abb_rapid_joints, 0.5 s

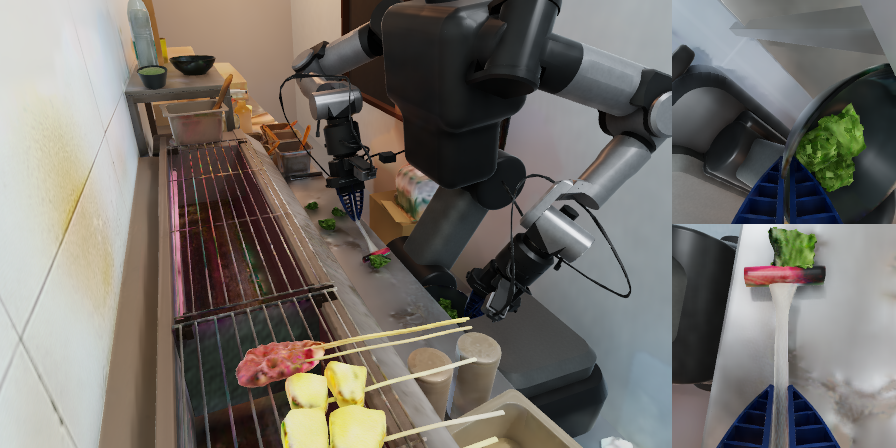R joints -48 -54 70 -135 125 -72 78, 177 -62 81, -7 31 -95, 98 17 -1, 9. L joints 61 26 -7 -117 -123 -33 -105, 15 236 -57, 34 -30 -89, 67 -59 45, 3. Camera 552 832 583, -30 -83 -48, -94 34 -1
T_ROB_R: MoveAbsJ [-48.3,-54.2,70.4,-135.0,124.8,-71.6,78.3], vmax, fine, tool0;
T_ROB_R: g_MoveTo 9.4;
T_ROB_L: MoveAbsJ [60.6,26.2,-6.5,-116.6,-123.3,-33.2,-105.2], vmax, fine, tool0;
T_ROB_L: g_MoveTo 3.3;

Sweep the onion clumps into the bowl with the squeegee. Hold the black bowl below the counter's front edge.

T_ROB_R: MoveAbsJ [-57.9,-44.5,72.0,-123.5,116.6,-72.5,66.2], vmax, fine, tool0;
T_ROB_R: g_MoveTo 0.0;
T_ROB_L: g_MoveTo 0.0;
